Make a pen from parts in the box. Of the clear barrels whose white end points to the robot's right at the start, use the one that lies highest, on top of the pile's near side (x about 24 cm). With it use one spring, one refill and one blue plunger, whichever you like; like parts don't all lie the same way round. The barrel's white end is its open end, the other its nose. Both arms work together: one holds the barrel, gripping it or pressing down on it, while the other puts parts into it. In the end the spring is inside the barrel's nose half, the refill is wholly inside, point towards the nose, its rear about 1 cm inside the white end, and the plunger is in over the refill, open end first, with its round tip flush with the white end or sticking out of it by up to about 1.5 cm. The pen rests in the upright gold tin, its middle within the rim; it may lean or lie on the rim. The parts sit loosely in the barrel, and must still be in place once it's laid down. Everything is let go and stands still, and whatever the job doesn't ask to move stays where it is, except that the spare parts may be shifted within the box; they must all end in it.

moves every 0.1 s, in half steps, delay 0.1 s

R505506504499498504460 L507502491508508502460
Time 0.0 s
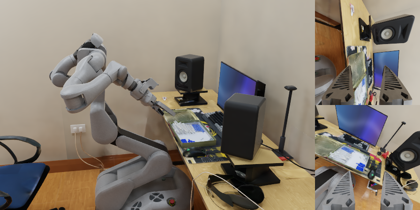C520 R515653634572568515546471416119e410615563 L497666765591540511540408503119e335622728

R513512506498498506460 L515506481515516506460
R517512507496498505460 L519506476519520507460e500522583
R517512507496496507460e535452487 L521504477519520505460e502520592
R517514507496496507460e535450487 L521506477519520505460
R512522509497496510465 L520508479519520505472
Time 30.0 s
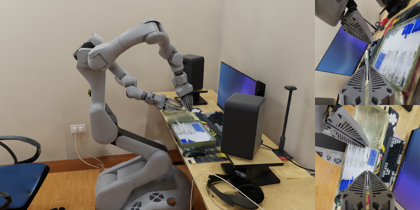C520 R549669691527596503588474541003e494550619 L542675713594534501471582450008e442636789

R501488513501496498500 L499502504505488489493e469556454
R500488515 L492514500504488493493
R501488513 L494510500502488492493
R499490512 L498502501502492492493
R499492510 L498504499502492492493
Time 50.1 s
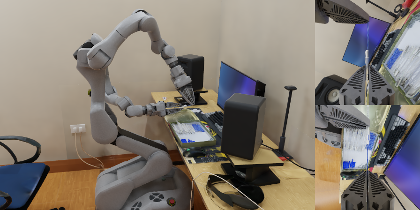C520 R552655681542585469587473542001e485536648 L543672718595504531510590458008e422659760

R497502512
R496506515
R495510519
R495512519
R497510520
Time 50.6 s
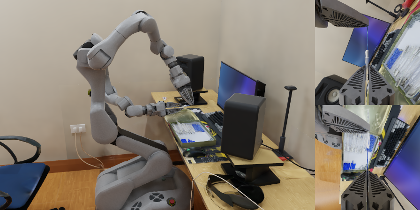C520 R551657685542585469587473542001e485537651 L543672718595504531510590458008e422659760

R500506516
R498506514
R496508514
R498508516
R500506515
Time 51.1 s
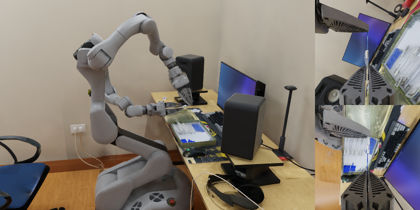C520 R550659688542585469587473542001e485540654 L543672718595504531510590458008e422659760

R498506514e506512502
R497504512
R498506508
R501502504
R500502506
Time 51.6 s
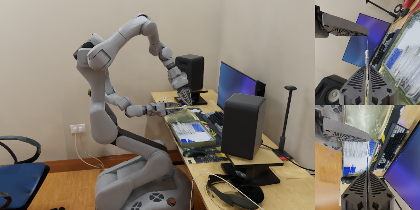C520 R549660691542585469587473542001e486542656 L543672718595504531510590458008e422659760

R500502508
R500504508
R498502506
R498502506
R498502506
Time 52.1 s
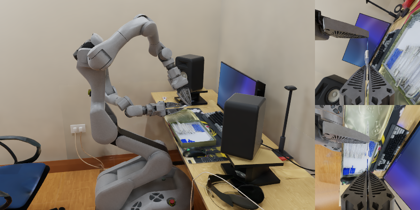C520 R549660693542585469586473542001e486543657 L543672718595504531510590458008e422659760

R499502504
R499502504
R499502504
R496504505
R496504505
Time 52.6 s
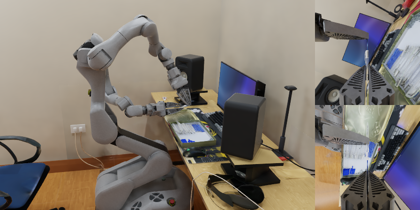C520 R548661694542585469586473542001e486544658 L543672718595504531510590458008e422659760

R498502506
R501502504
R499502504
R499502504
hold
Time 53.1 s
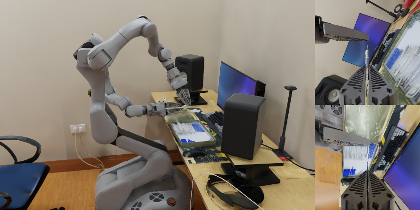C520 R548662695542585469586473542001e486545659 L543672718595504531510590458008e422659760

hold
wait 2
R501500502502500499514
R500500500502500499511
R501500498500500500508
hold
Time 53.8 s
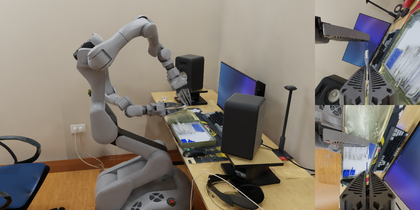C520 R548662695542585470587472542010e486545659 L543672718595504531510590458008e422659760

hold
hold
hold
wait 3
R505504495501500502500e505500491
R519514482507504506500e515502469
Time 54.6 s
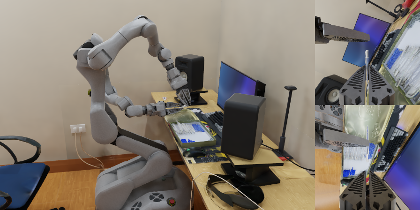C520 R548662695542586470586472542010e487545657 L543672718595504531510590458008e422659760

R531530461515510514500e527506439
R542546439521514522500e536514408
R544560417524516527500e538524384
R532574397527518530500e534534370
R514584380527518530500e522542361
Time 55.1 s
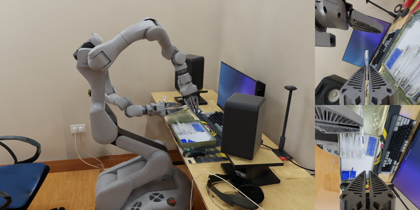C520 R558672681526594479593481531010e493548639 L543672718595504531510590458008e422659760

R491588373526518532500e509548361
R470588376523516531500e498552373
R457580391520512526500e490548394
R455564415517510521500e485538417
R466538449511506513500e489526449
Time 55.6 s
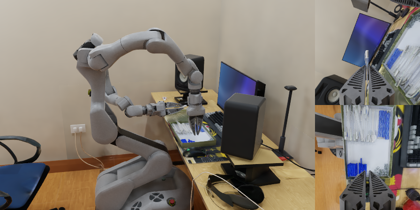C520 R553693651501600496598500517010e494558610 L543672718595504531510590458008e422659760

R486514482505504505500e495512480
R495504496
R496502499
hold
hold
hold
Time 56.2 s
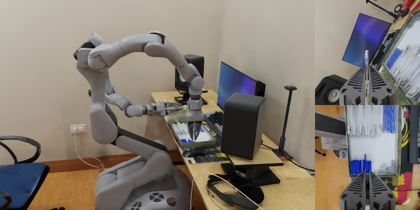C520 R551696646497600499599503515010e493561604 L543672718595504531510590458008e422659760

hold
R500506500
R501510498
R501512498
R502512499
R504508499
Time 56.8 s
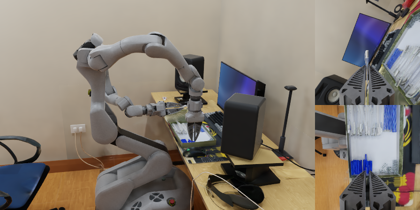C520 R550698646496600499599504515010e493562604 L543672718595504531510590458008e422659760

R504508499
R504508499
R504508499
R506508500498502499500
R506508500
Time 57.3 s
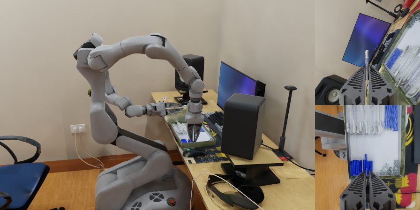C520 R550700646496600499599504514010e494564604 L543672718595504531510590458008e422659760

R504504501
R501502502
R503502503
R503504503
R506504502
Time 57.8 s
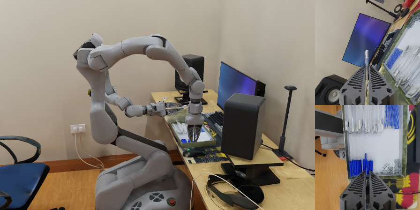C520 R550701645496600499599504514010e494565605 L543672718595504531510590458008e422659760

R505504504
R505502504
R505502504
R505504504
R505504504
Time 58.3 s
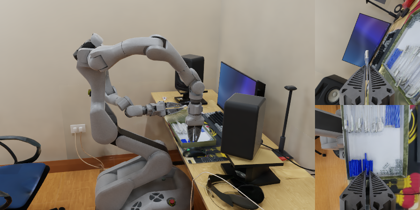C520 R550702645496600499599505514010e494565605 L543672718595504531510590458008e422659760

R505504505
R505504505
R505502505
R505500504
R505500504
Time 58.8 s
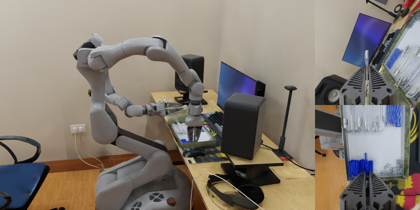C520 R550703645496600499599505513010e495566605 L543672718595504531510590458008e422659760

R505500504
R505500504
R505500504
R505500504
R505500504
R505500505
R503500505
R503500503
R503500503
R503500505501498498495
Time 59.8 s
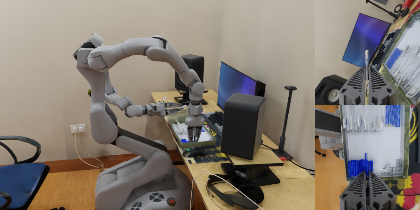C520 R551703645496600499599504513010e495566605 L543672718595504531510590458008e422659760

R503500505501498498495
R503500503501498498495
R503498503
R503498503
R501498502
R501498502501500498508
hold
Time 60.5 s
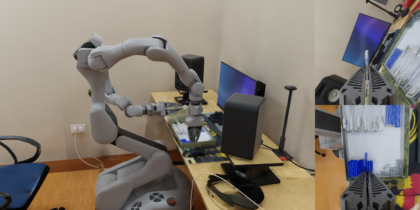C520 R551703645496600499599504514004e495566605 L543672718595504531510590458008e422659760

hold
hold
hold
R501480511
R501460519501498498500
R501444548500490492500
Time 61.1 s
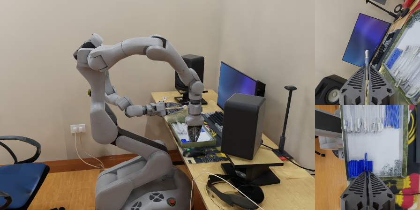C520 R551701646497600499599503514004e494564606 L543672718595504531510590458008e422659760

R500440568500484485500
R502434583501482482500
R502432583501482480500
R501430585500480479500
R500432585500480479500
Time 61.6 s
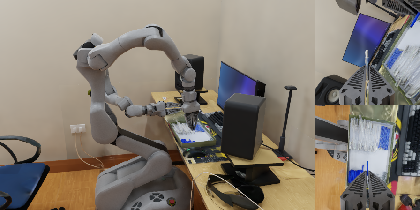C520 R551686664511599500596490527004e492553610 L543672718595504531510590458008e422659760

R501432585500480479500
R502432583499482481500
R501440573500486484500
R500450562500488485500
R498462545500492492500
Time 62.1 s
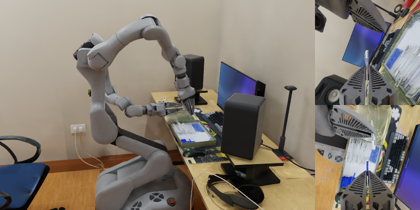C520 R550671685526596503588475541004e490543618 L543672718595504531510590458008e422659760

R497470534
R497476526
R499478527
R500486516
R500494506
